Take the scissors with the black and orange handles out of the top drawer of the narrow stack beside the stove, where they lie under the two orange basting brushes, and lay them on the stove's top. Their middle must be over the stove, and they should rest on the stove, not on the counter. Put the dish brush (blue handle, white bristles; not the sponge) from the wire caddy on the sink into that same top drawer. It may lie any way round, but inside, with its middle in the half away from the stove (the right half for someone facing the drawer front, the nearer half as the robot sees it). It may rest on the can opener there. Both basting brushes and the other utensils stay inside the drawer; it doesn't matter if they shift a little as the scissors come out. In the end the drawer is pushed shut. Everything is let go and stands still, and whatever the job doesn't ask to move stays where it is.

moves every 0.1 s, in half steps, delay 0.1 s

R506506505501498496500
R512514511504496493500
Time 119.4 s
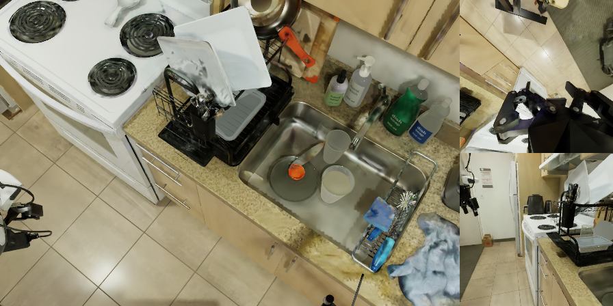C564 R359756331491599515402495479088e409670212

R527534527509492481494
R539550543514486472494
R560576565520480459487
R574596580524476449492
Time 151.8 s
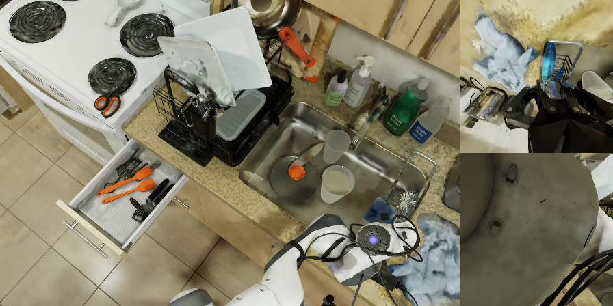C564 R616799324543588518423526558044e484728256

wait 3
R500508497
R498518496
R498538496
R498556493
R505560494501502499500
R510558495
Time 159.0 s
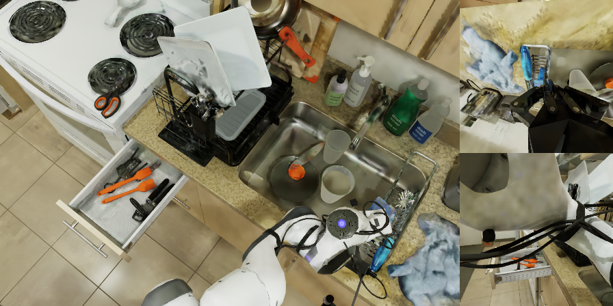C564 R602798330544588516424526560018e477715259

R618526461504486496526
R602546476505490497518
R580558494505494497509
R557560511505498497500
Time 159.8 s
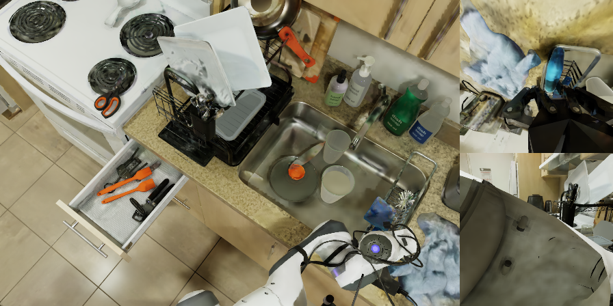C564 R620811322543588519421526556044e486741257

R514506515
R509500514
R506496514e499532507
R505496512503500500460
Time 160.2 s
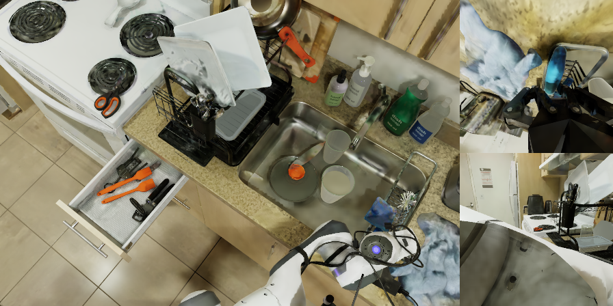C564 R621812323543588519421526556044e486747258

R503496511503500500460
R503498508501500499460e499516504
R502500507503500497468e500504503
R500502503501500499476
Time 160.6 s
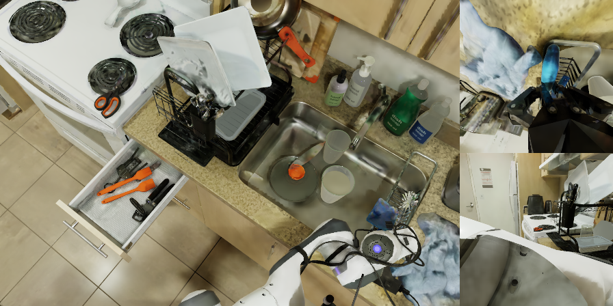C564 R622812324543588520421526556023e486750258

R501502501501500499476e500494500
R501502501501500499477
hold
hold
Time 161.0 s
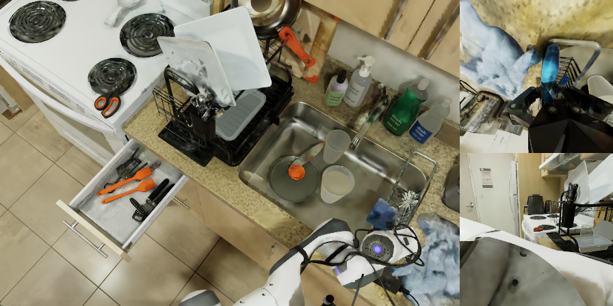C564 R622812324543588521421525556023e486750258

hold
hold
hold
R497502497
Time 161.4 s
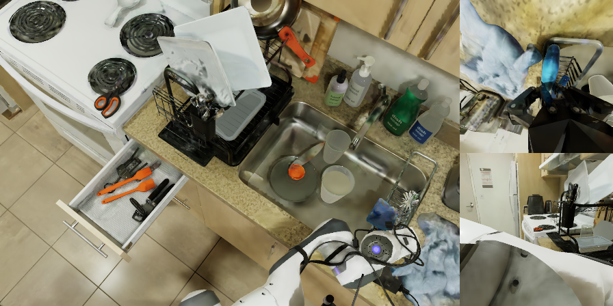C564 R622812325544587521422526556023e486750258

R497502497
R496502496
R496502496
R496502496
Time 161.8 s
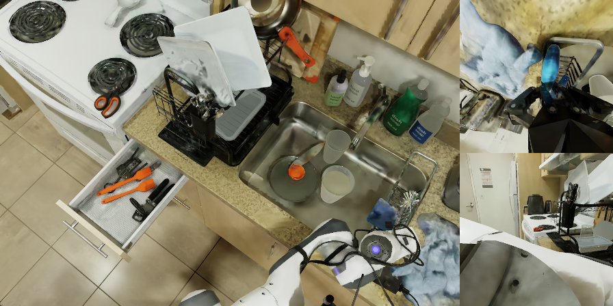C564 R622812325545587521422527556023e486750258

R496502496
R496502496
R497502497
R497502497
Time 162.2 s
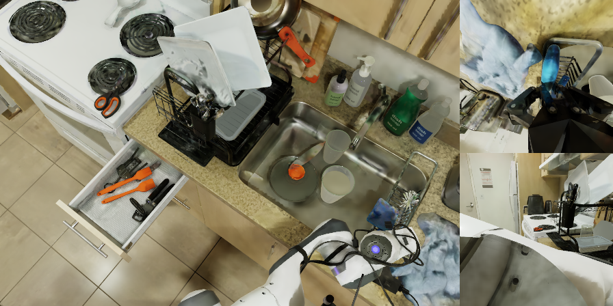C564 R622812324544587521421527556023e486749258

hold
hold
hold
hold
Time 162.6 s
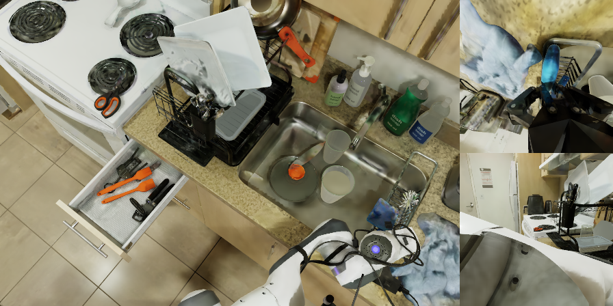C564 R622812324544587521421526556023e486748258

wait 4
R497492497
R496480499
R490450499
R486420501
R455402514500506500490
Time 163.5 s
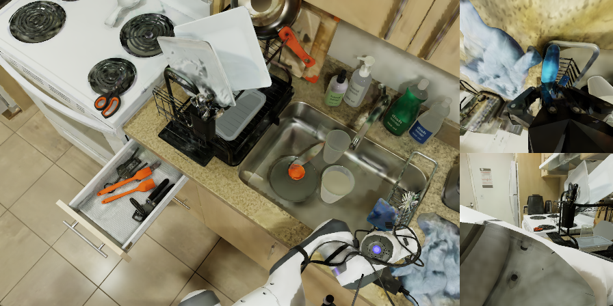C564 R621810323543588520421526556023e486742258

R425396530501510499490
R379412548501514496490
R346430558500518494490
R309462551496522499490
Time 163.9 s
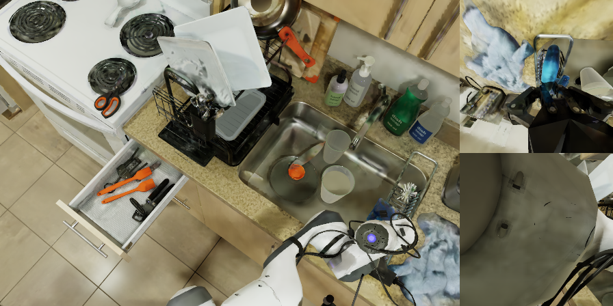C564 R612794331546586521425525561023e480724259

R275506538493524505490
R262536517490524508490
R259546505492524506490
R266532497493524505490
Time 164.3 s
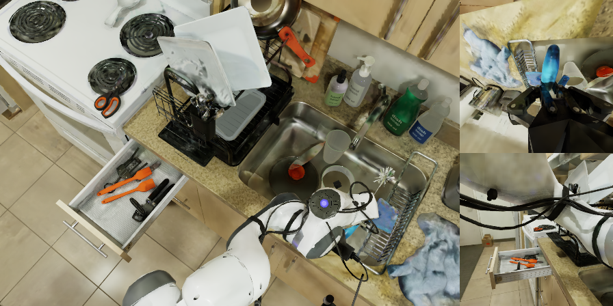C564 R583794340544589511432525569023e464703264

R281498505499524499490
R294468514503522497490
R299456521504520496490
R302454524504520496490
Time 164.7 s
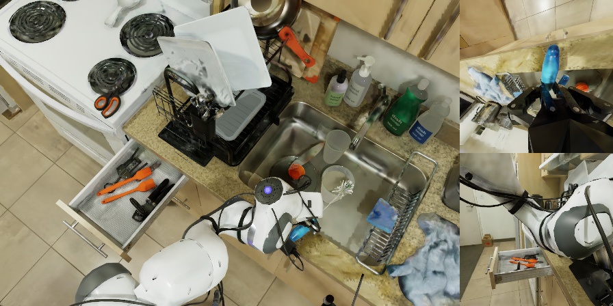C564 R550798340542591502441526576023e448689264

R304458523503520497490
R307460523503518497490
R310462523503516497490
R313466520503510497490
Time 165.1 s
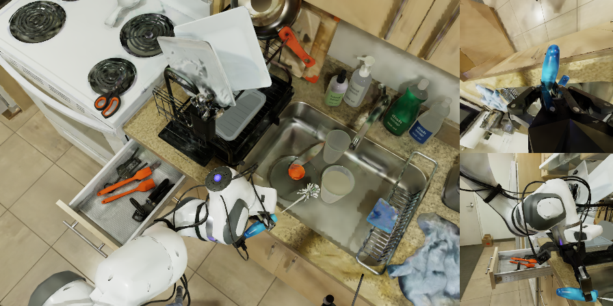C564 R520797341539592495449526582023e434681260

R314468519503508497490
R314470516501502499490
R315472514503498500490
R315474511503492500490
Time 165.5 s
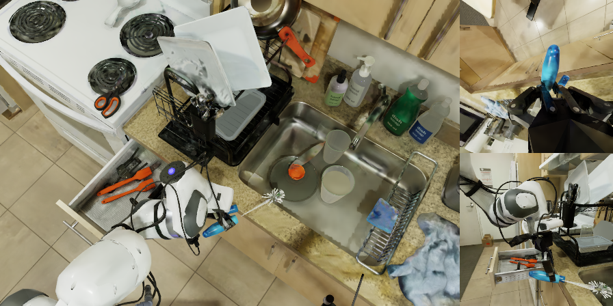C564 R490798340536593490452528583023e425676254

R318476508504490501490
R316478507504488501490
R313480507504486504490
R314492519503482505490
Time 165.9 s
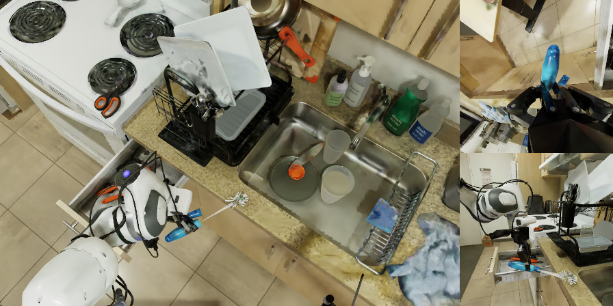C564 R462800337535593489447529580023e418673248

R318502533503478508490
R330520555503472508490
R341534575503466508490
R355550596502462510490
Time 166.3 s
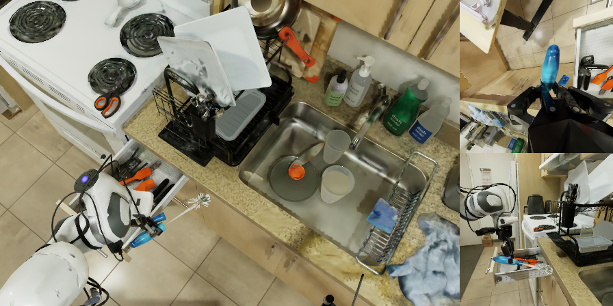C564 R436804337533594490436529571023e413672247

R362566615502460510490
R378568624503462511490
R392564626503462511490e478550612
R421546615505470510490e478544590
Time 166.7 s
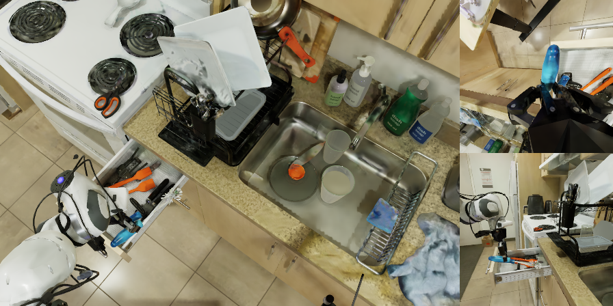C564 R418814343530595492424529559023e411675256

R440528602507476507490
R459510587509484505490
R472498577509488505490
R478490569509490505490
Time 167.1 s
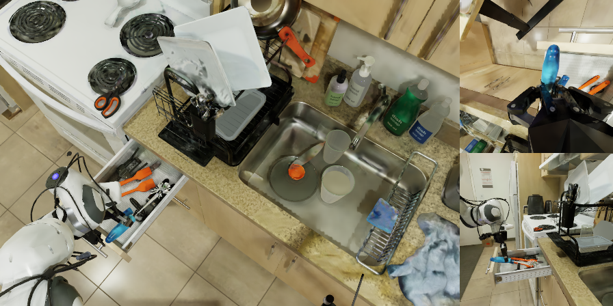C564 R413819348530595493420529553023e409679263

R479488565509492505490
R479488562512492505490
R479488559510494504490
R480492552509494505490
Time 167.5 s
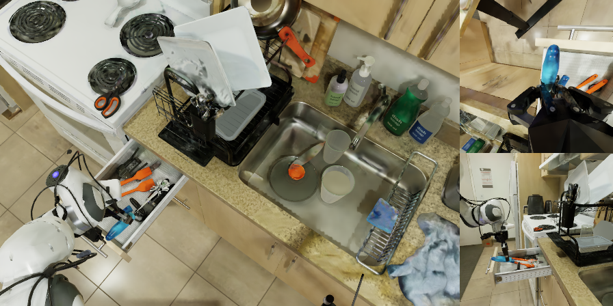C564 R412818351529596495419527552023e409679264

R485496538506496503490
R493500523
R499502510
hold
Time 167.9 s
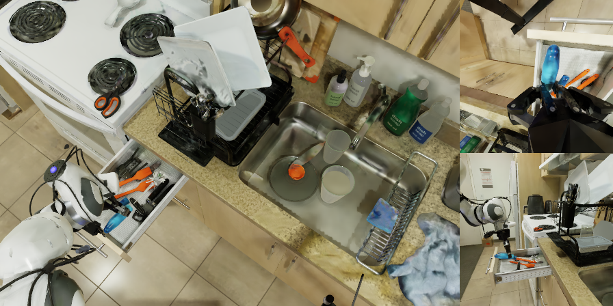C564 R410818356528596498418525551023e408680266

R503498497
R501496496
R501496496
R501496496
R501496496
R501496496
R501496496
R501496496
R501496496
R499506499
R493518502499502501490
R498546520
R505574537
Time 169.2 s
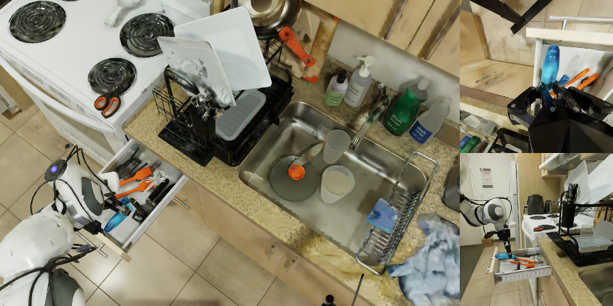C564 R410818356528596498418525551023e408682268

R520592558501504499490
R537600576
R543586578503502494490
R539572573504502493490
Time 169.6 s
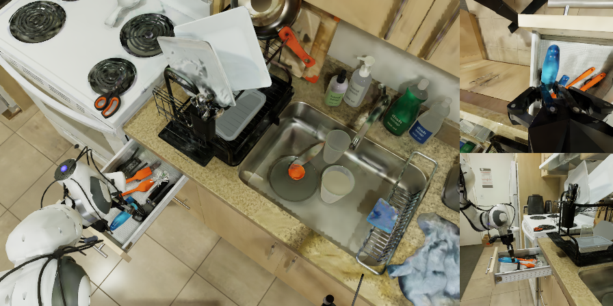C564 R414829362527596498418525552023e408687275

R535556566504502496490
R533544562504502496490
R530536556
R528534549
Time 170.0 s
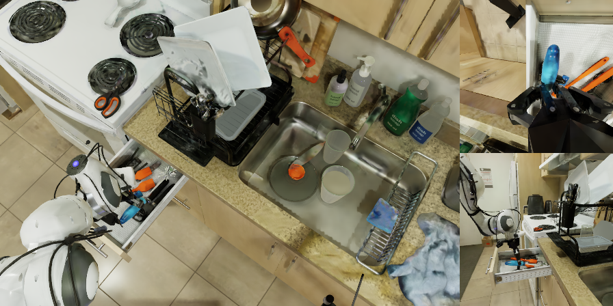C564 R418834369529596499419525553023e409693282

R520530537
R514526526
R509522516
R508520512
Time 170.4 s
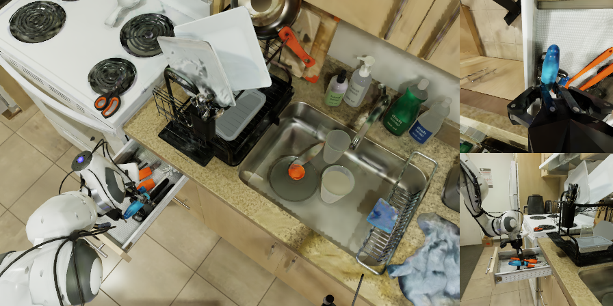C564 R420835373529596500419525553023e409695285

R506520508
R503518503
R500516497
R498514493
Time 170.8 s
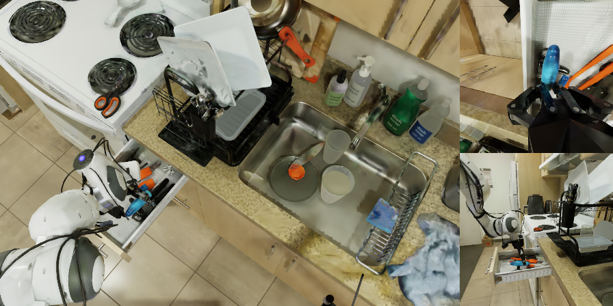C564 R421836375530595500419525553023e410697286

R498514490
R499512489
R498512487
R498512487
R498512487
R498512487
R498512487
R498506487497500500519
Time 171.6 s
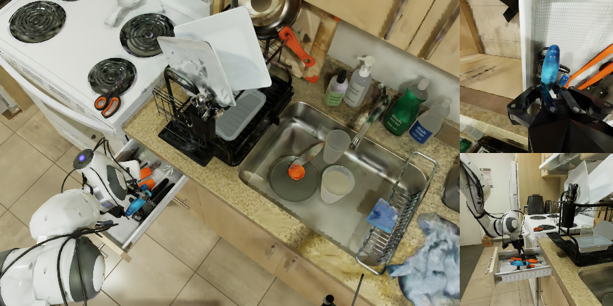C564 R421836375530595501419525553023e410697286

R498498487497502500519
R498498487497502500519
R498494490499502501512
R495478493
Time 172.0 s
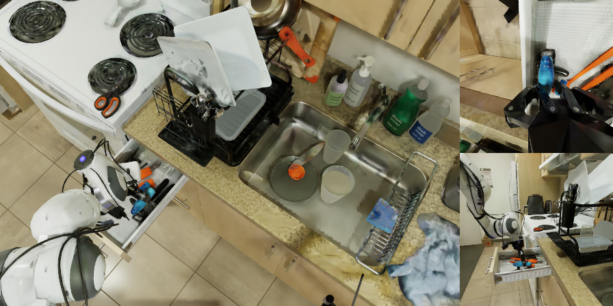C564 R421838374530595499419526552042e410697287

R491464495
R477436490
R464408484
R438394458506502500500
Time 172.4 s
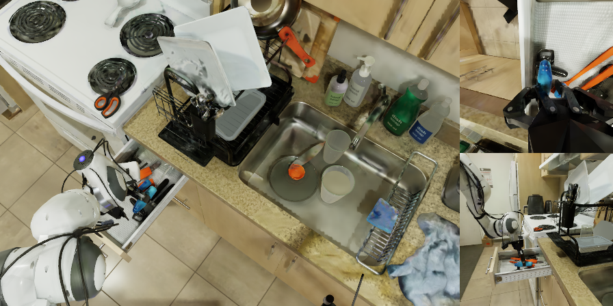C564 R419836375529596500418525552042e409696285

R417392431510504501500
R391404391516508503500
R372414364520510505500
R361422349527510506500
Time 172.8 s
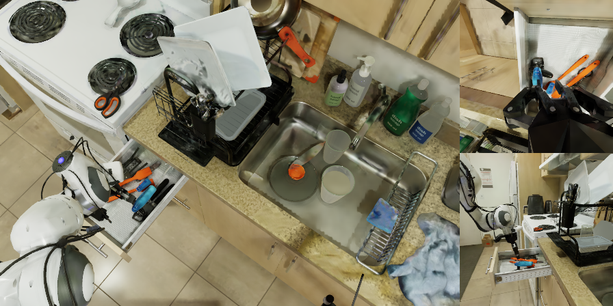C564 R404825368528596505418521554042e406688275

R360426342532508507500
R367444340533508505500
R374460341534508507500
R384492351536506505500
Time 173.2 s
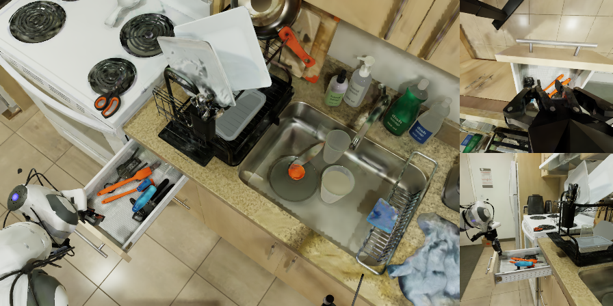C564 R382820349527594519419512557042e401679262

R393520361537506504500
R428560398531506501500
R457590434526506501500
R486604474517506502500
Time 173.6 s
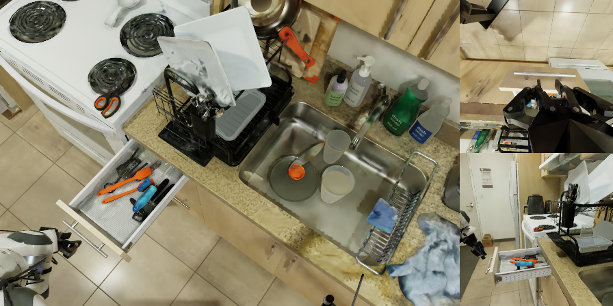C564 R368827332528589535418504558042e396678259

R504610501510506501500
R505588515506506503500
R500566521504504504500
R494534516504504504500
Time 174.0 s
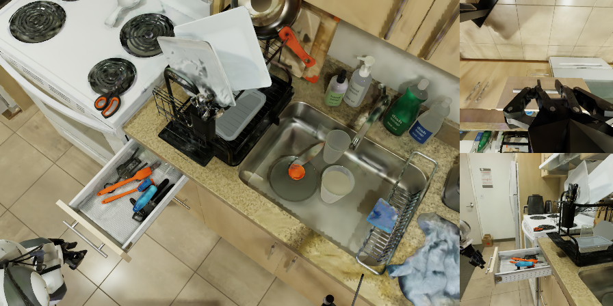C564 R370842331530588537419503559042e391684267

R491512510504502504500
R489496506504502504500
R489488503504502504500
R493486502503502505500
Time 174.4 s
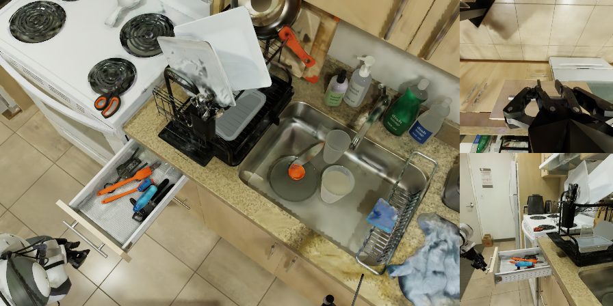C564 R370845333530588537419503559042e389688271

R494488500503502505500
R496488499
R499488499
R499488499
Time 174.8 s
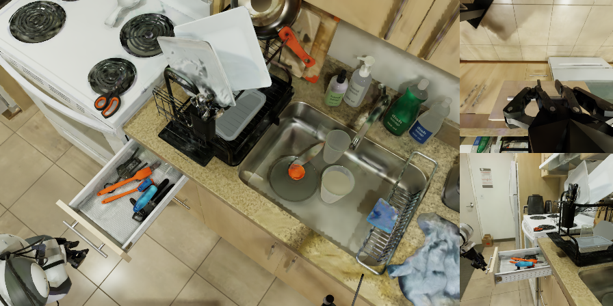C564 R369844333529588538420501560042e389687271

R500490497
R503494494
R504496493
R504500493
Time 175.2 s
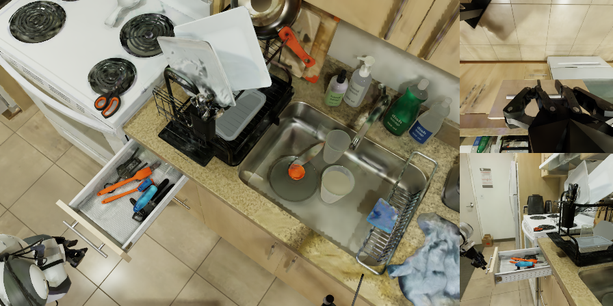C564 R368843333528588538420500560042e389687270

R504500496
hold
hold
hold
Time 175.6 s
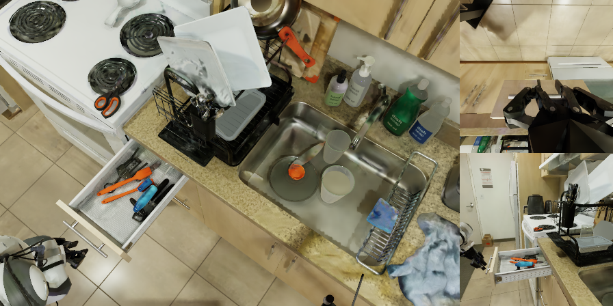C564 R369843333529588538420500560042e389687270

hold
R505500510
R511500518
R522500536
R530500551
R542502570501500499500
R550504582
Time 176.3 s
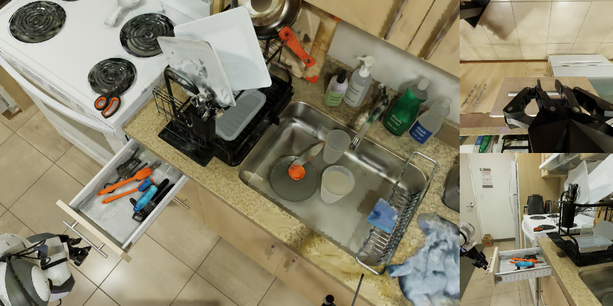C564 R373842336529588538421499561042e390687271

R568508607503498494500
R588508633505498491500
R603506654507498490500
R612506665508498491500
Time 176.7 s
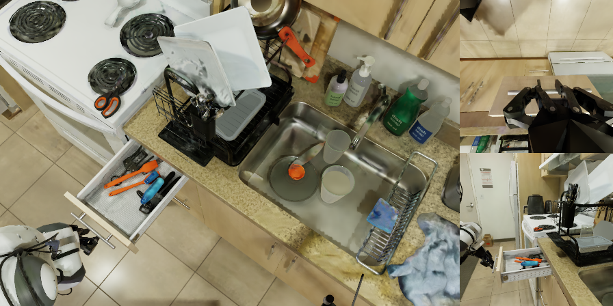C564 R381842348529587539420499561042e393689275

R617506672508498491500
R618506673509498490500
R618506673511498488500
R618506673511498488500
